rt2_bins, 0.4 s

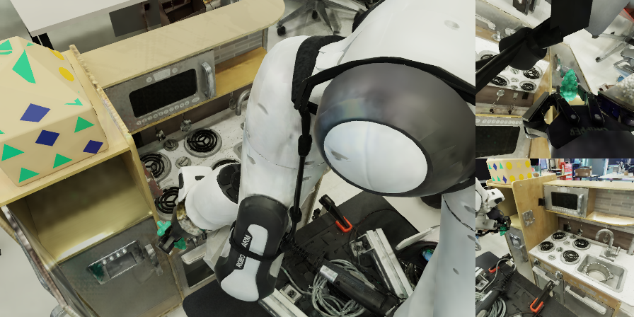R 432 280 249, 41 28 -87, -51 86 4, 44. Camera 13 347 1006, 54 -31 -78, -50 -87 0

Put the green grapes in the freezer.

0 146 170 125 144 122 133 243
